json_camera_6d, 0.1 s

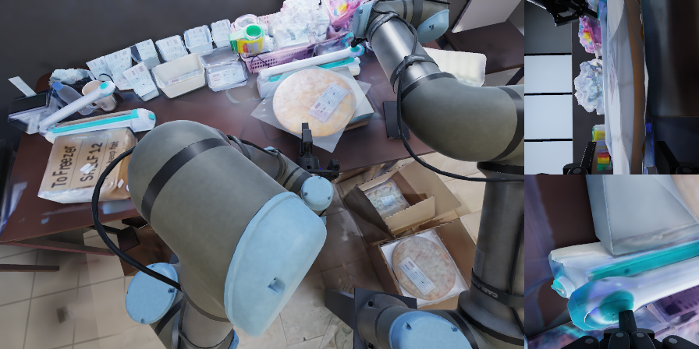R 337 -480 848, -31 11 94, -95 2 -32, 0. L 143 -149 784, 1 -91 41, 8 41 91, 52. Camera 759, -9 -39 -92
{"right": {"position": [0.337, -0.480, 0.848], "rotation": [0.050, 0.994, -0.095, -0.948, 0.018, -0.317], "gripper": 0.000}, "left": {"position": [0.143, -0.149, 0.784], "rotation": [0.996, -0.021, -0.081, 0.083, 0.406, 0.910], "gripper": 0.052}}

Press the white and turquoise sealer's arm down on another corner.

{"right": {"position": [0.339, -0.477, 0.855], "rotation": [0.050, 0.994, -0.100, -0.948, 0.016, -0.317], "gripper": 0.000}, "left": {"position": [0.123, -0.158, 0.789], "rotation": [0.980, 0.134, -0.146, 0.080, 0.406, 0.910], "gripper": 0.052}}
